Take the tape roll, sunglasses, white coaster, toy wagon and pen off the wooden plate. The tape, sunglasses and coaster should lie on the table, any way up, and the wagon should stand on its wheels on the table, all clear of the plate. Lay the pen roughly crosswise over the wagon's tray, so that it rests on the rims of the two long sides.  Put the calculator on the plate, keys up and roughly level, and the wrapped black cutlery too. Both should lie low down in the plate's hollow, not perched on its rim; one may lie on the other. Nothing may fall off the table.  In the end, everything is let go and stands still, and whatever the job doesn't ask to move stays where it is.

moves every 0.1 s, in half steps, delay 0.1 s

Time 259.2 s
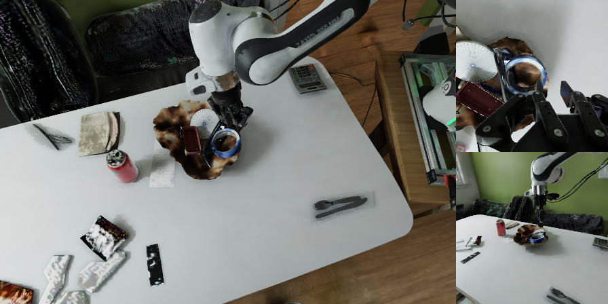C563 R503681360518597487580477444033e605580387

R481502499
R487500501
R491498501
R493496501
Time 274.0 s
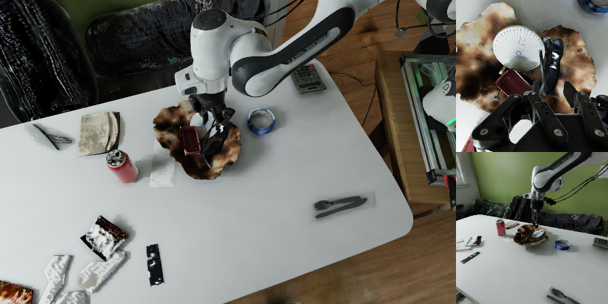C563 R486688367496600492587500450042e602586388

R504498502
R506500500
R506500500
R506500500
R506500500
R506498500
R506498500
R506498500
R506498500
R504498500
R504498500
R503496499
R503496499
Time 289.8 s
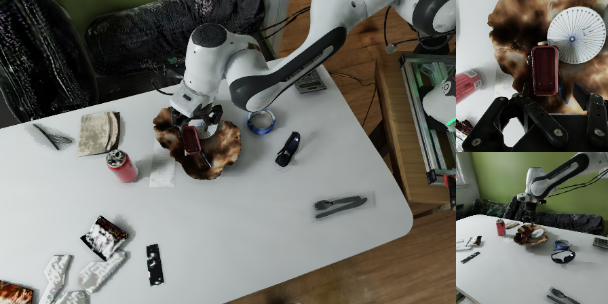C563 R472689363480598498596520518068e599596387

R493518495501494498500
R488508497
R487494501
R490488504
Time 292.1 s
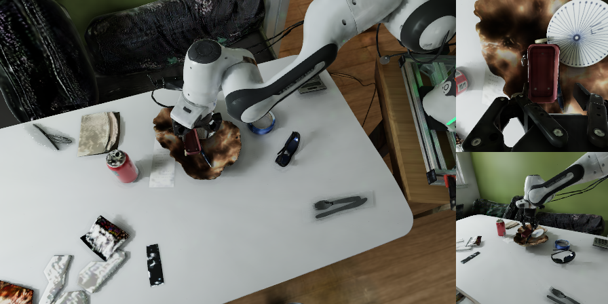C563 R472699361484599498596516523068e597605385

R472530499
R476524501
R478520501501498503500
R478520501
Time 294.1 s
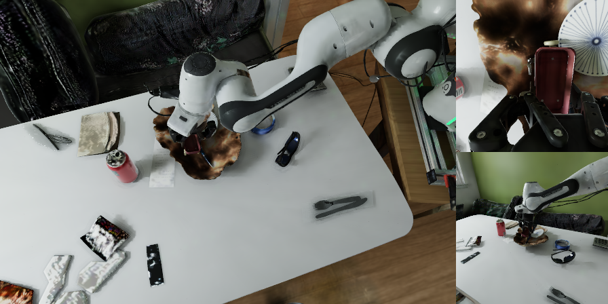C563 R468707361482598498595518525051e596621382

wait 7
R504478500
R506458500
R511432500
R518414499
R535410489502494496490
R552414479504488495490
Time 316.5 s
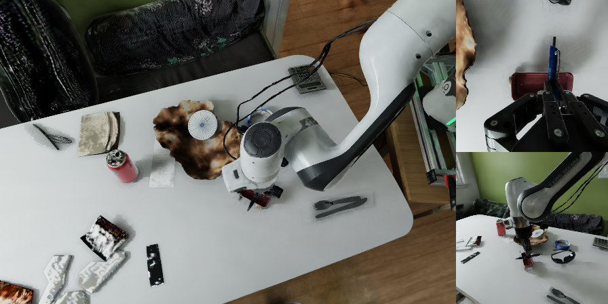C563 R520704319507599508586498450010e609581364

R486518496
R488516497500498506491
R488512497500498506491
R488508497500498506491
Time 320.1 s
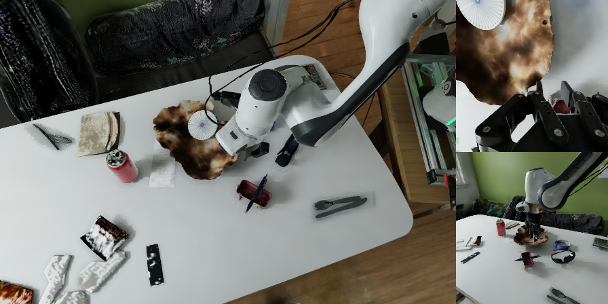C563 R506694344486599507599514491034e611572377

R476476579496444516500
R475478581496446516500
R475478581496446516500
R473478580498446516500
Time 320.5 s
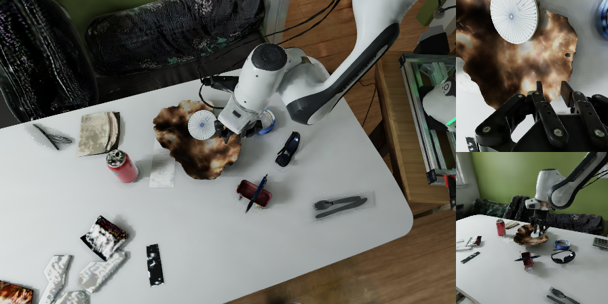C563 R500693358478597501596522516034e611570385

R472476577498446516500
R470478576498446516500
R467480573496446516500
R473486549495460513500
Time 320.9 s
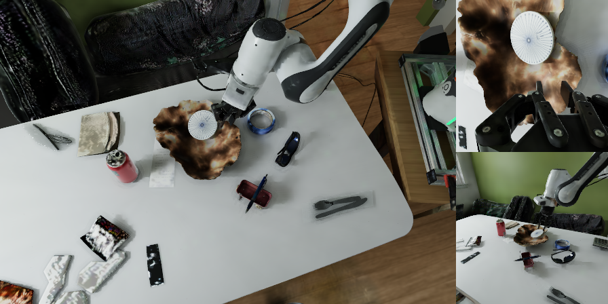C563 R496691370472596496589528536034e612570395

R471494542495466513500
R471498533495470511500
R471500529495472511500
R469498526494476508500
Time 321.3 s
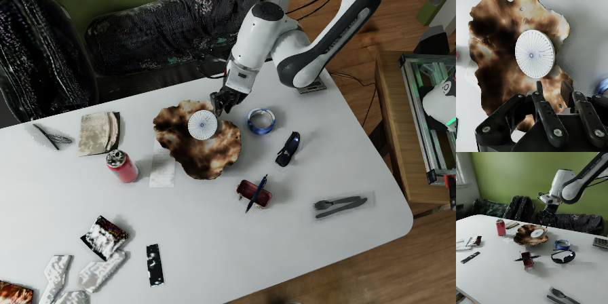C563 R494690379468594491580532551034e612571404

R468498525494484508500
R465500520495488507500
R468502515495492507500
R469502511496494505500
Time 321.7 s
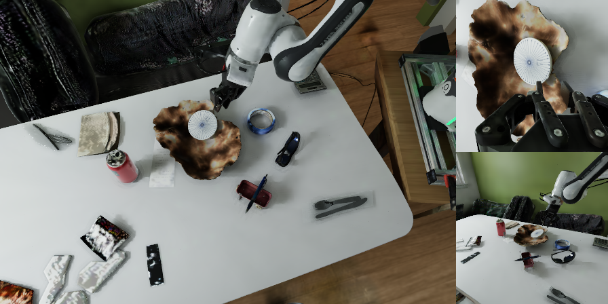C563 R492691385468594488574533558034e612573408

R470502509496496505500
R469500511496496505500
R471500512496496505500
R474498511496496505500
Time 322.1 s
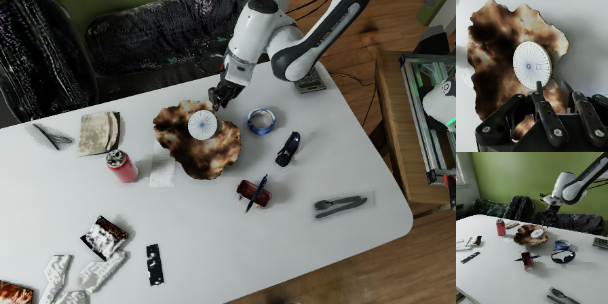C563 R491693386467594487574534558034e611575409

R477496508496496505500
R479492504496496505500
R478492500496496505500
R479490498496496505500
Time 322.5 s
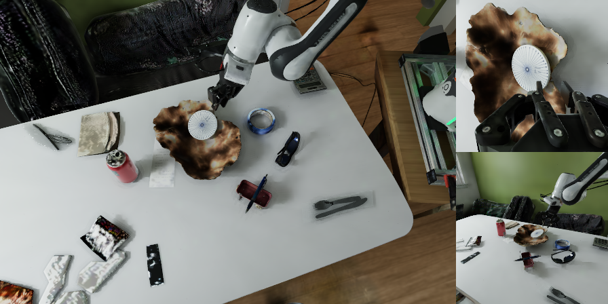C563 R490694387467594487574534558034e610576410

R479490498496496505500
R482492501
R488496502
R493500501
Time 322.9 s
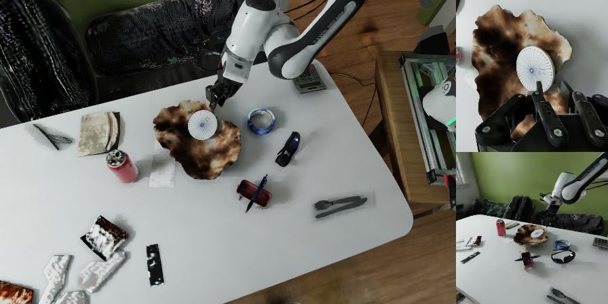C563 R488692387466593485572536559034e610576411

hold
R500502496
R502500496
hold
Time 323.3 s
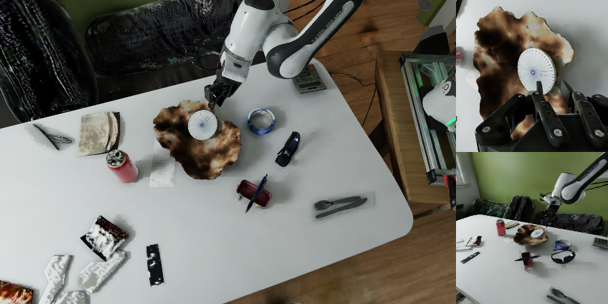C563 R488693387465593484572537559034e610577412

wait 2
R496514498
R489530495498500504500
R487548495
R484556496
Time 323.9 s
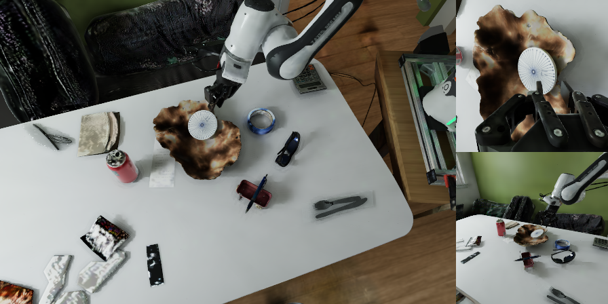C563 R487694387465592484572538559034e609578412

R485556500
R484544502503500503500
R485536505
R489528506
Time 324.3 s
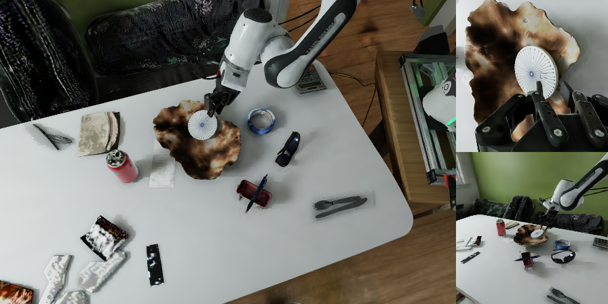C563 R486701385464592482572539558034e607583412

R491526507
R492524508
R492518508
R492518508
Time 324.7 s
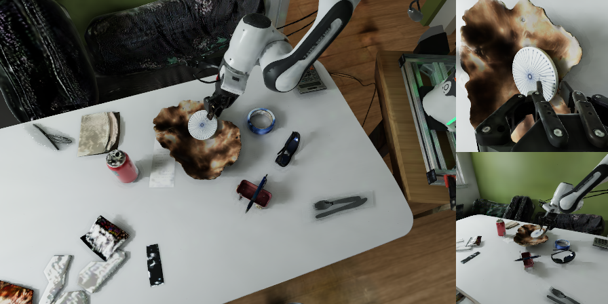C563 R486704385464591482571540558034e606586412

R494520508
R495518507
R495516507
R494512504
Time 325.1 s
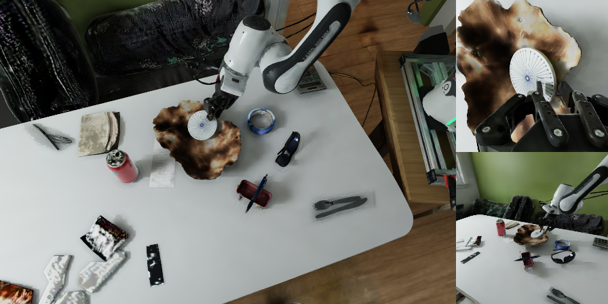C563 R486706386464591482571540558034e605587412

R494508504
R493504506
R495504507
R496504505
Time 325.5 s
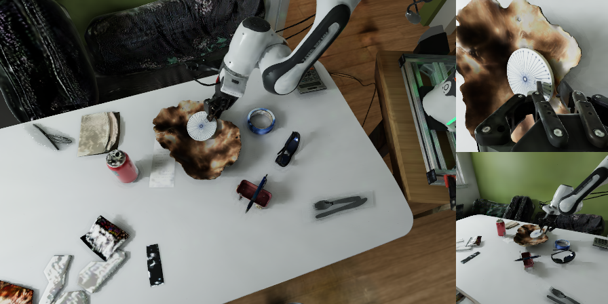C563 R486707386464592483571539558034e605588412

R497502503502502501467
R497502503500502500467
R497500501500502500470
R505504498501502498477
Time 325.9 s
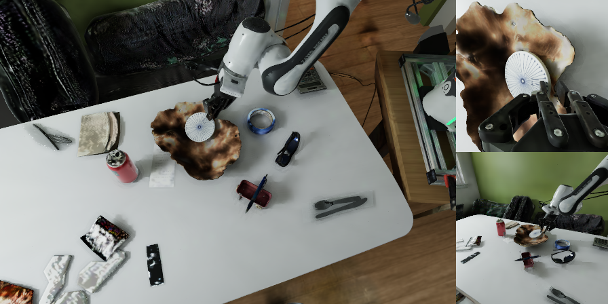C563 R484706387462591484570540559018e604588411

R511510494499500497488
R511510494499502497495
R511508494499500497495
R511508494499500497495
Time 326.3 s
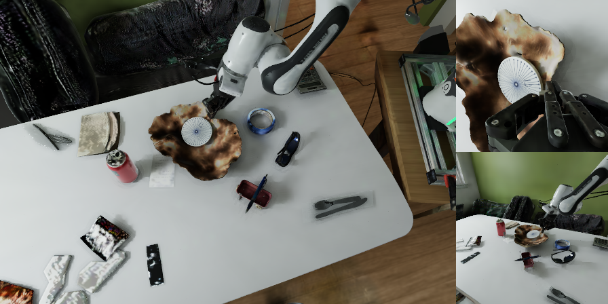C563 R484706387462591484570540559006e604588411

R511508494
R511508494
R511508494
R511508494
R511508494
R511508494
R511508494
R511508494
R511508494
R511508494
R511508494
R511508494
R511508494
R511508494
R511508494
R511508494
R511508494
R515508495499504497495
R519508495499510497495
R524508495499514497495
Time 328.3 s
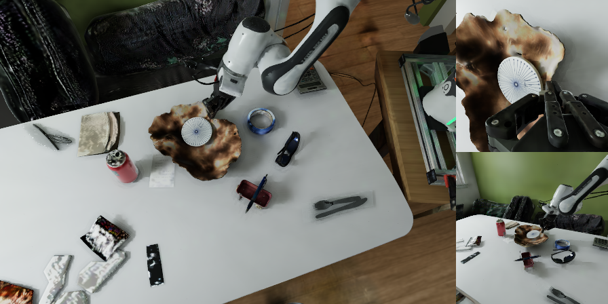C563 R484707387462591484572540557006e604588411

R526504496501516498495
R528498496501518498495
R527490498503520499500
R524480504502520501500
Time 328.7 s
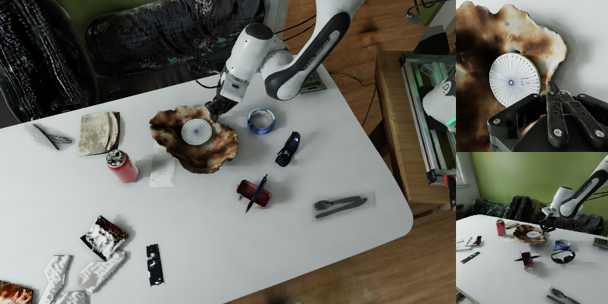C563 R486710386462591486576539552001e604588409

R526480506502520501500
R522480509502514501500
R519478512503510499500
R515478515
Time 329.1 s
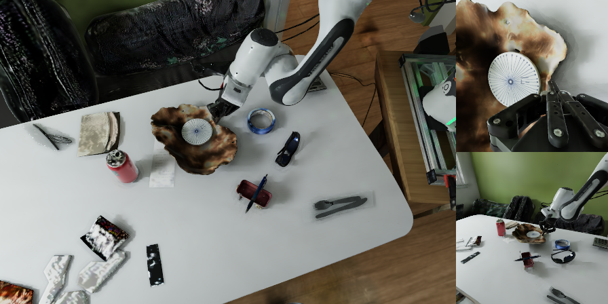C563 R487710384460591490580540546000e604586405

R515478517
R513478516
R512480518
R511480515
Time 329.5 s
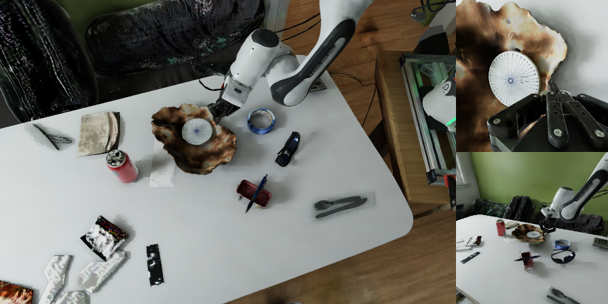C563 R488709384461591491581539544001e604585404

R506482511
R501486503
R497490497
R495496496
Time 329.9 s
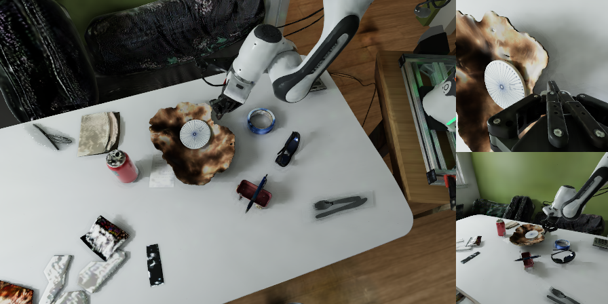C563 R490707387461592492582538543001e605582404

R495500496
R495502496
R497502497
R497502497
R496502498
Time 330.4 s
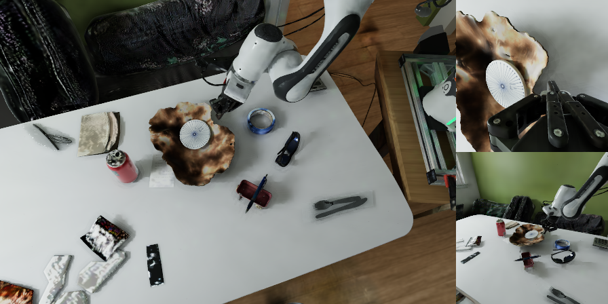C563 R490707386461592492581538543001e605581403

R496502498
R496502498
R496502498
R496502498
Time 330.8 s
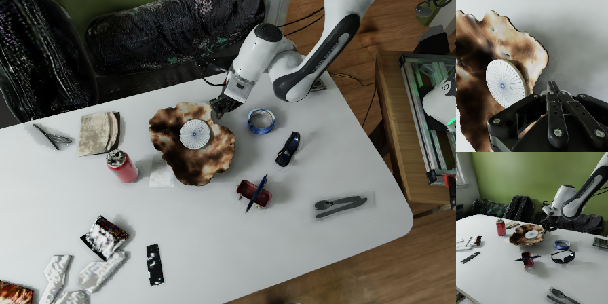C563 R490707386461592492581538544001e605581404

R496502498
R496502498
R496504500
R497504501
R497504501
R496502500494496504523
R494500498490494509523
R491496496484488517520
R489492495479486524511
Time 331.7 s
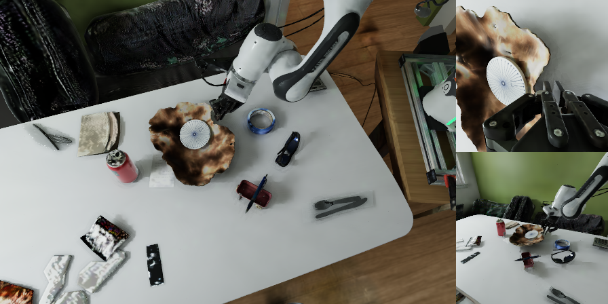C563 R490707385460591489580540545017e606582406

R493492491475482529500
R496492488472480531500
R500492485471480533500
R498490484471480533500
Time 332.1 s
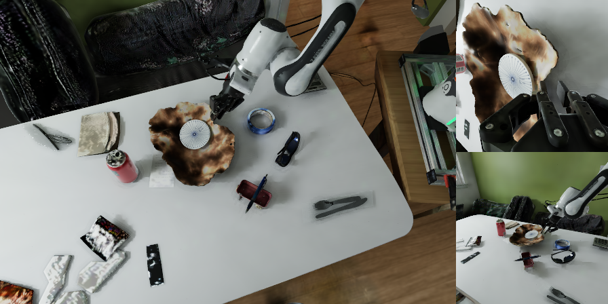C563 R488706385452584475571554545023e607588419

R499490482477484529500
R497490481480486526500
R500494480487490521500
R500494478492494514500
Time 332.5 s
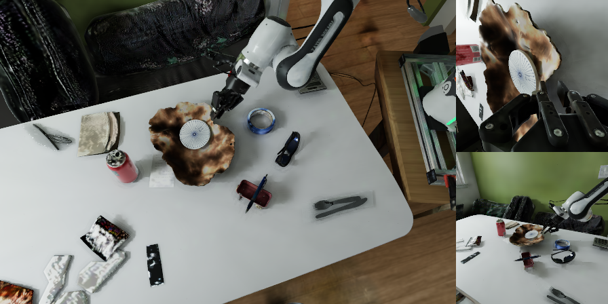C563 R487705385446575462560567544023e611597433

R501494481496498509500
R501494483500498506500
R502494486500498506500
R503494488501498507500
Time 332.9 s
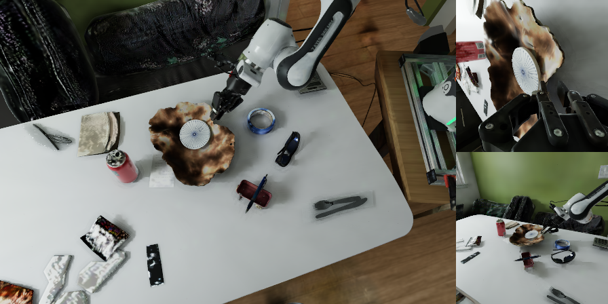C563 R487705384444572459558570542023e612601436

R504498491
R507502494
R508502497
R506502500
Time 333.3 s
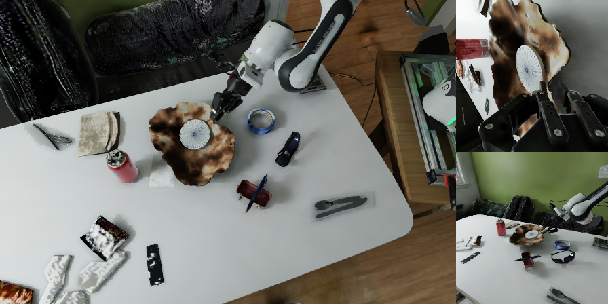C563 R487704382442570458555571543023e612601436

R505500504
R502500505
R502500505
R503500503
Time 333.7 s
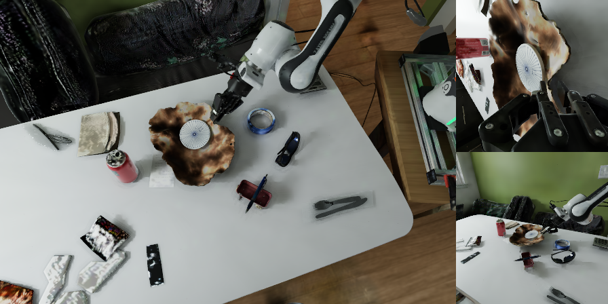C563 R487704382442570458555571543023e612601436

hold
hold
hold
hold
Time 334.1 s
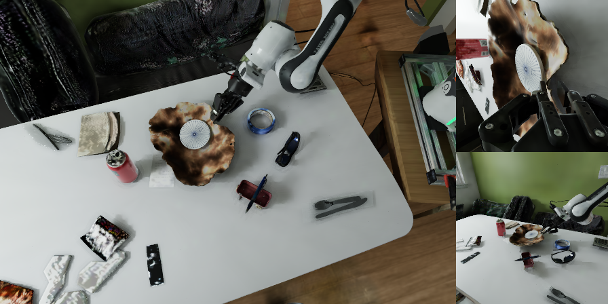C563 R487705382442570458556571543023e612601436

hold
R496504498
R492510494
R487514490
R484518487
R479518487
R474518489
R472518490
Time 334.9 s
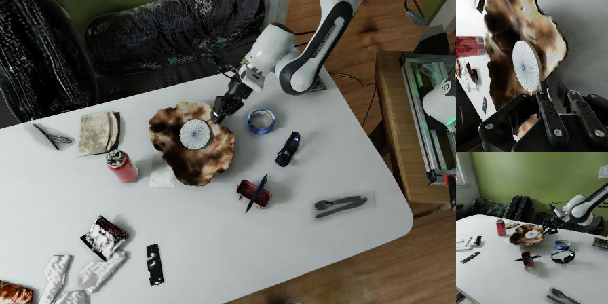C563 R488706381443571458556570544023e611602435

R469520491
R473518493
R474518494
R478516495
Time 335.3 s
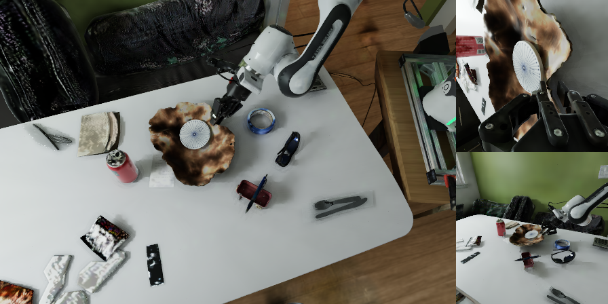C563 R487707380443571459556570544023e610602434

R479514498
R479514498
R479512498
R482512497497502501477
